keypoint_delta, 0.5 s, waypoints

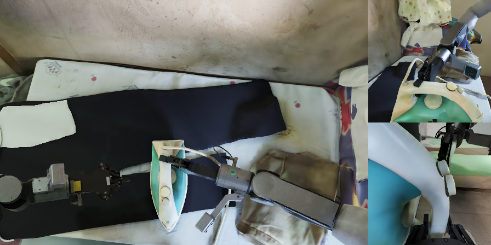R -48 832 165, -95 8 30, -8 -100 2, 28. L -145 832 119, 95 28 17, 18 0 -98, 0. Camera 948, 0 95 31, 100 0 0

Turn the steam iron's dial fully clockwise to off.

R495506503495464497501518495 L511507504500500501500500501
